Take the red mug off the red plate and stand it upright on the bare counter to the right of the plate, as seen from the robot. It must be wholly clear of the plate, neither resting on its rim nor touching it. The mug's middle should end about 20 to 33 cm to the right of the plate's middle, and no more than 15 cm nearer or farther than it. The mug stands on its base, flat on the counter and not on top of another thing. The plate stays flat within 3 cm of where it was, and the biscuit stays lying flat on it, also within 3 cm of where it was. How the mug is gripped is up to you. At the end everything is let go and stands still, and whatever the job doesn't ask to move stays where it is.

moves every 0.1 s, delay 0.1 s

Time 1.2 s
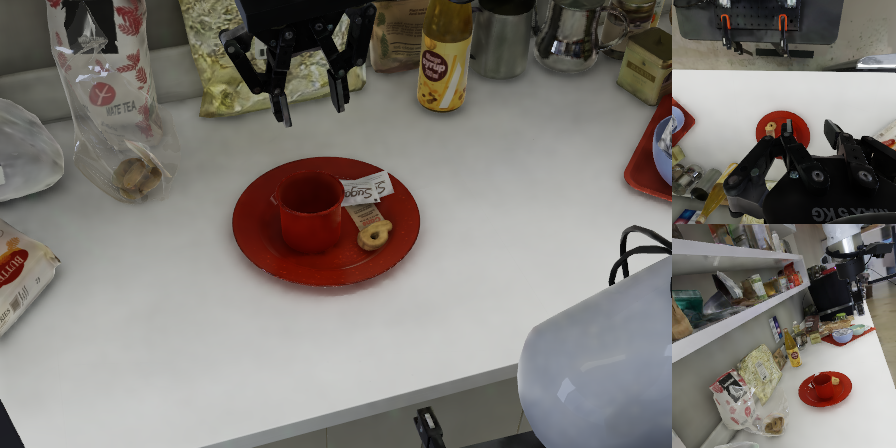C544 R496624415513599500406512468046e560533322

R498526529500494501500
R498528530499494501500
R496529532500493502500
R494531535500492502500
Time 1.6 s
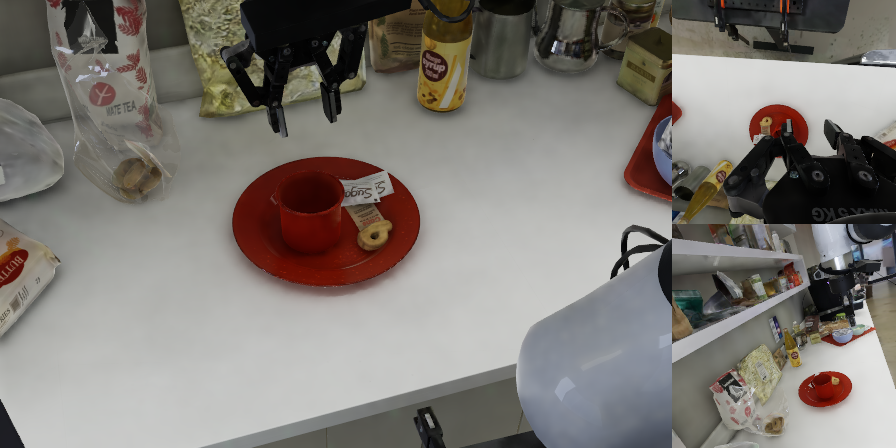C544 R494633423511599500408510463046e556532331

R496525530500494502500
R496527531499494502500
R494527533500493502500
R493530537500493502500
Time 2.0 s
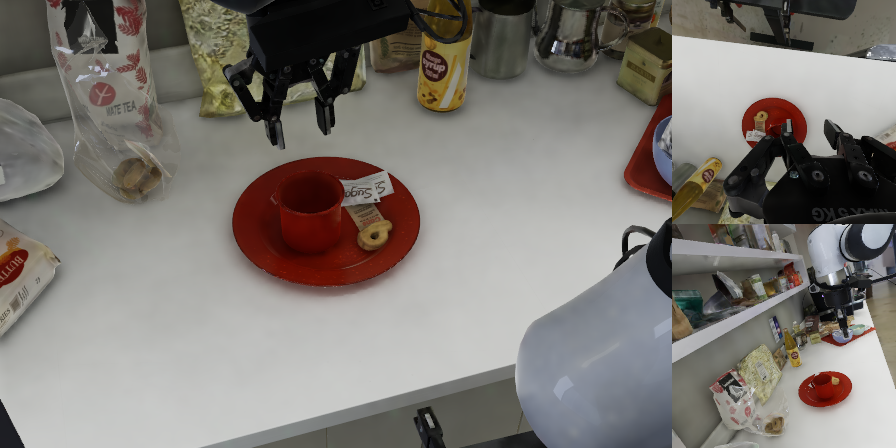C544 R493643430508600500409507458046e554532340

R494524531500494501500
R493527532499494501500
R492529534499493502500
R492533537500492502500
